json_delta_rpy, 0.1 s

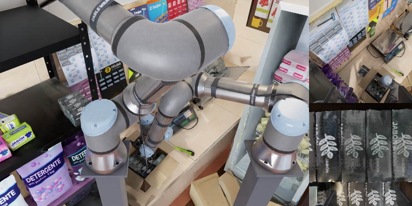R 425 187 131, -8 7 -99, 63 78 0, 88. L 379 368 1082, 48 -1 -88, 1 -100 2, 87. Camera -580 132 1423, 76 0 -64, -1 -100 0

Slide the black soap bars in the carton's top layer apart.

{"right": {"position": {"x": -0.7, "y": 0.8, "z": -1.2}}}
